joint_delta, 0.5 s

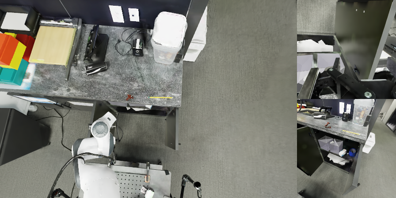R joints -16 30 34 -122 -2 158 3, 582 224 42, 10 30 -95, -20 94 28, 85. Camera 538 -96 1039, 25 4 -97, 14 -99 0

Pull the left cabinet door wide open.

R493488505488505509492501
